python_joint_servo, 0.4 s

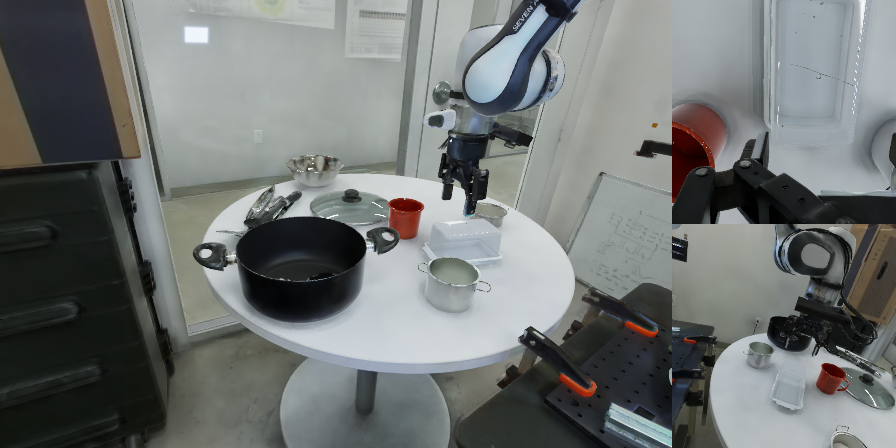R joints -37 14 28 -140 -15 151 -66, 479 -63 133, -2 -2 -100, -94 35 1, 82. Camera 39 552 446, 74 -50 -45, -56 -83 2
arm.servo_j([-0.648, 0.245, 0.492, -2.437, -0.253, 2.631, -1.146])
arm.gripper.move(0.082)

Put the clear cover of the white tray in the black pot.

arm.servo_j([-0.692, 0.243, 0.475, -2.479, -0.239, 2.702, -1.233])
